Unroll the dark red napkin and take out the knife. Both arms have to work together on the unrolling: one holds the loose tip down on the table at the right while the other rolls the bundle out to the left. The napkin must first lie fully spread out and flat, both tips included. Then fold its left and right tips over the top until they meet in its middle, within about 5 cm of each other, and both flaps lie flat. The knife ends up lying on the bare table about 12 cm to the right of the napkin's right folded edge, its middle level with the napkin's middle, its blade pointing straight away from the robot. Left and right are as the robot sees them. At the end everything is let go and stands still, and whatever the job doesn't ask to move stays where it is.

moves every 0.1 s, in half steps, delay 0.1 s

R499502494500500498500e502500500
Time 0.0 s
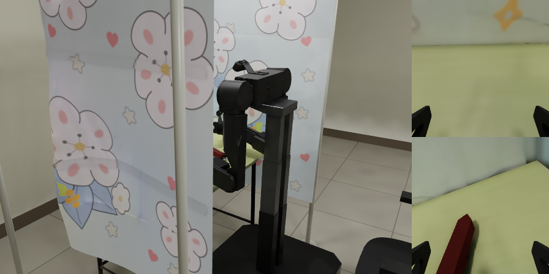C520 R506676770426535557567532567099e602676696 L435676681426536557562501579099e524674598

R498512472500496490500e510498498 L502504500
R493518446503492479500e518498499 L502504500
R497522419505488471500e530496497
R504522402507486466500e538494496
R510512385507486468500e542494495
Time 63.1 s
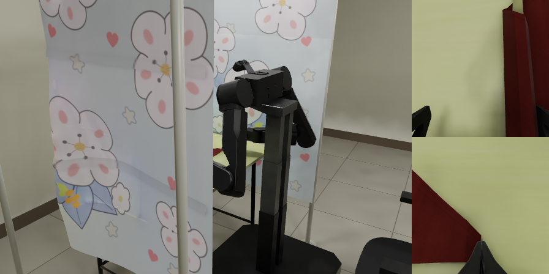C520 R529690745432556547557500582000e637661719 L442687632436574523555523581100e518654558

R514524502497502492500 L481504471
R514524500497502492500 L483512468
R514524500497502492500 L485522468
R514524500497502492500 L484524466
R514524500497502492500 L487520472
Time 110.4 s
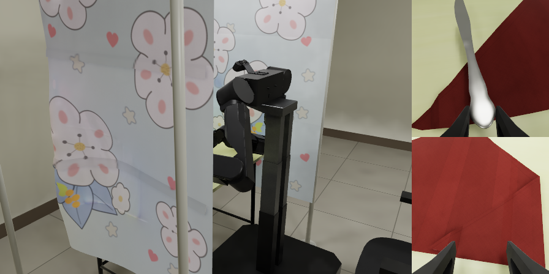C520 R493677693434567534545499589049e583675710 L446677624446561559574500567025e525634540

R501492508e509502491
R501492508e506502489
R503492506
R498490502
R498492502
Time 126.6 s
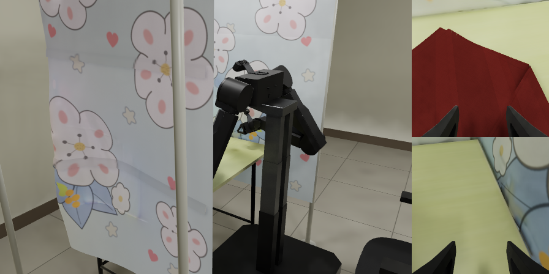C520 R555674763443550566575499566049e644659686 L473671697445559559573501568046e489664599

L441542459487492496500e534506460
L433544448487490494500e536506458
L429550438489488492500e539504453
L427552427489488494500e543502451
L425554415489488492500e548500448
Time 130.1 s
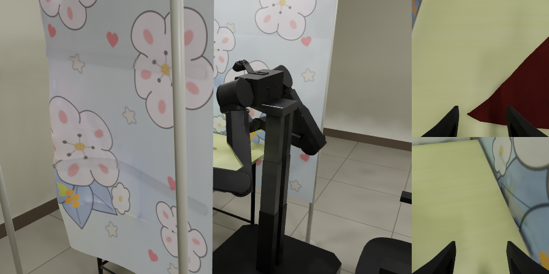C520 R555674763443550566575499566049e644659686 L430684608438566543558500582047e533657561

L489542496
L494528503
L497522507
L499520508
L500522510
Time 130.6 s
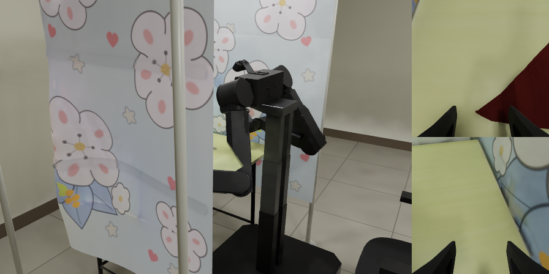C520 R555674763443550566575499566049e644659686 L429691605438567542557501582050e533657561

L500518510
L500518510
L498518511
L500520512
L498512512
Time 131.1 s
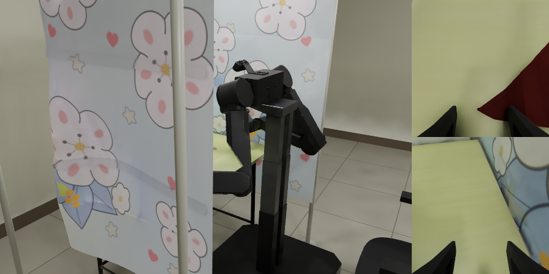C520 R555674763443550566575499566049e644659686 L429695604438566542557502582050e532657561

L500510514
L500508514
L500508514
L500508514
L500508514
L500508512
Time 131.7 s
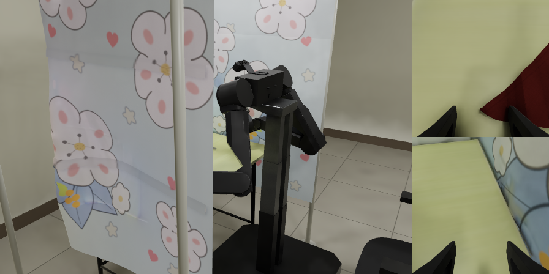C520 R555674763443550566575499566049e644659686 L429695605438566542557502582050e532658562

L501508508
L503508504
L504508501
L505508503
L505508503500500498460
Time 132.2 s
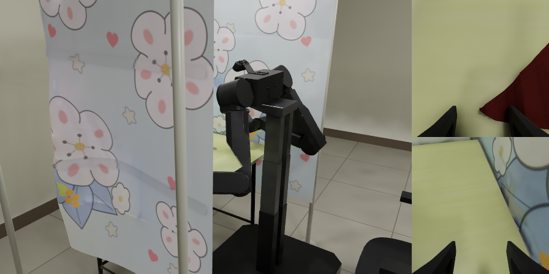C520 R555674763443550566575499566049e644659686 L428695606438566542557501582050e532658563

L505506503500500498460
L507506503500498498465
L508508501499498496484
L515514508499500494492
L520514511499500494493
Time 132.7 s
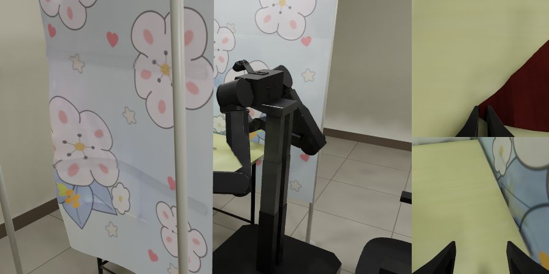C520 R555674763443550566575499566049e644659686 L428693608437565543557501582008e532659563

L520512513499500496493
L521510515499502496494
L518498513
L514490512
L515454520
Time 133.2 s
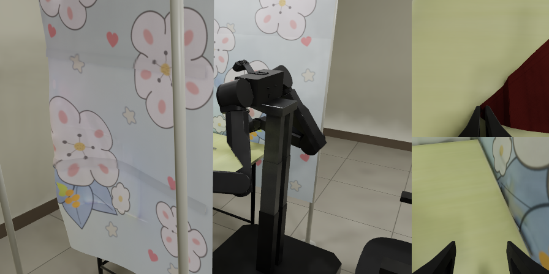C520 R555674763443550566575499566049e644659686 L429692609438566542557502582004e533660564

L519418527
L510424523503502508498
L498446511502502512500
L495476497
L495482495
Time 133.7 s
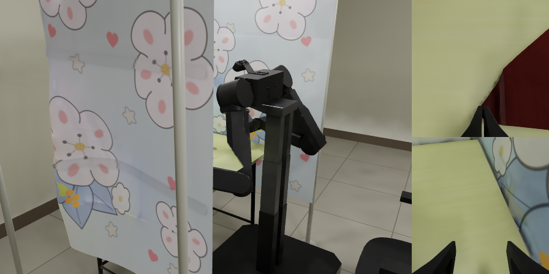C520 R555674763443550566575499566049e644659686 L433685613440568543558500581002e534660565

L497482496
L497482494
L498484498
L500490500
L500494500
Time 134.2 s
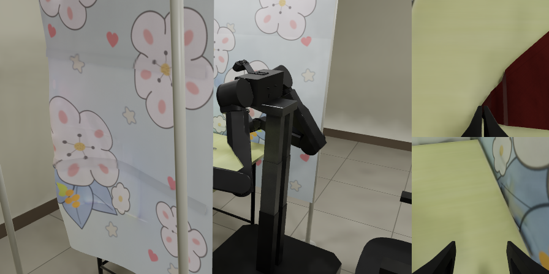C520 R555674763443550566575499566049e644659686 L432683613439566543558501582002e534660565

hold
hold
hold
hold
hold
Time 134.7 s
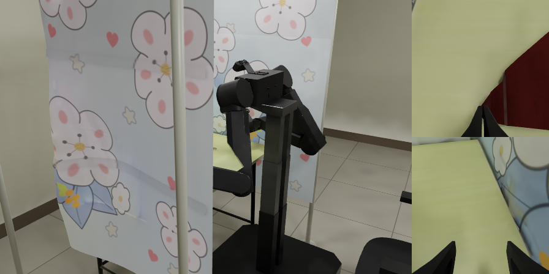C520 R555674763443550566575499566049e644659686 L432683613438566543558501582002e534660565

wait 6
L505476505
L512450510
L511428518
L511426520
L522416539
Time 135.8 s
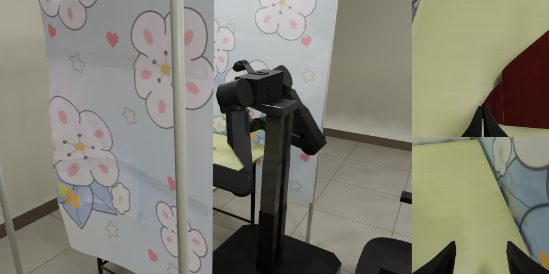C520 R555674763443550566575499566049e644659686 L436673615440568542557499582002e534660565

L532402558
L544402582503504508499
L546412598506506509499
L546438594506506509499e478524540
L542456582505504507499e481518531
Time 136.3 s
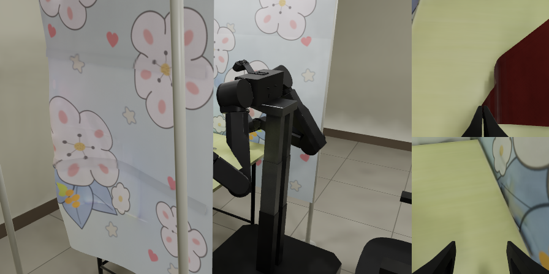C520 R555674763443550566575499566049e644659686 L448656630439568540556501583002e533664572

L537472569503506504499
L536482573505504503499
L536494571
L538498575506504501499e507522545
L535508567507504503499e514516536
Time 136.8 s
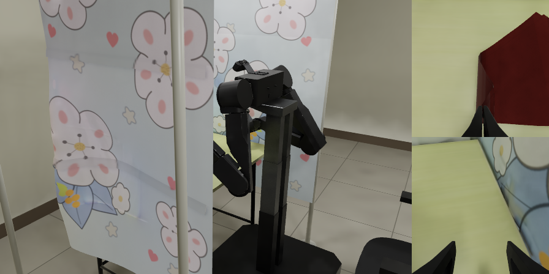C520 R555674763443550566575499566049e644659686 L457655643439568540555500583002e534668580

L533518566503506504499
L538530563
L536542561
L533556551
L536572547499502492499
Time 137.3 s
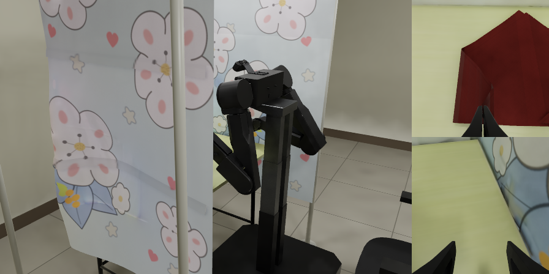C520 R555674763443550566575499566049e644659686 L463660656436564542556501583002e542671589

L524550533499502494499
L521554529499502494499
L517564530e520496497
L528582536497502492499e522494496
L525566526495504493499
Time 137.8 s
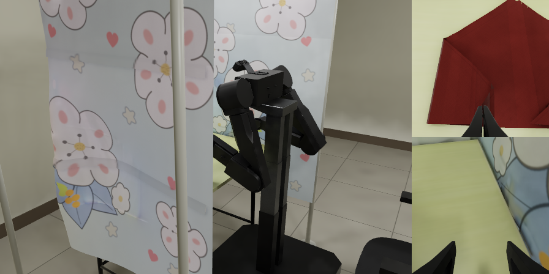C520 R555674763443550566575499566049e644659686 L468672663437564543557501582001e550671591

L515554520497502494499
L511550516
L512552514e498498490
L514546512497502494499e492498487
L510536513496504499499
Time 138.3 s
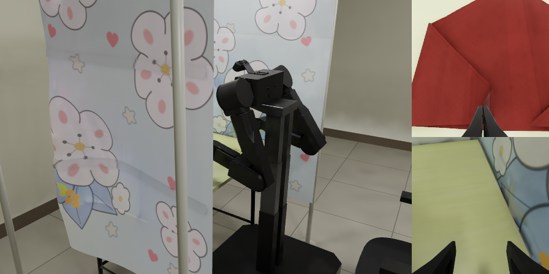C520 R555674763443550566575499566049e644659686 L470682666438565544557499582001e552670591

L505532505
L507530507
L509528507e488500488
L509528507e484500486
L507528507496506499499
